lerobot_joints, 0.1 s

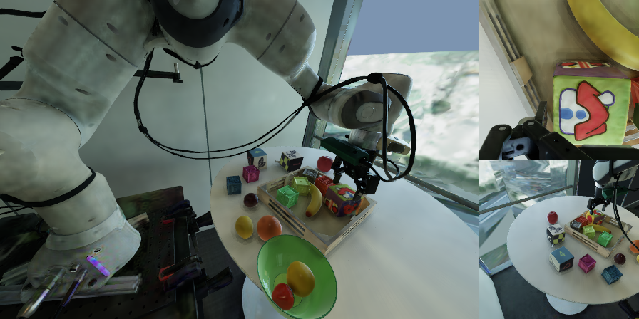R joints 2 45 -14 -80 10 122 -1, 716 -110 86, -3 -2 -100, 20 98 -2, 88. Camera 226 -364 427, 33 81 -48, 93 -36 2
{"j1.pos": 2.1, "j2.pos": 44.8, "j3.pos": -13.9, "j4.pos": -80.3, "j5.pos": 10.1, "j6.pos": 122.2, "j7.pos": -0.5, "grip.pos": 99}

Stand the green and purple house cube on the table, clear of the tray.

{"j1.pos": 1.3, "j2.pos": 46.1, "j3.pos": -13.0, "j4.pos": -80.2, "j5.pos": 11.4, "j6.pos": 124.7, "j7.pos": -2.0, "grip.pos": 100}
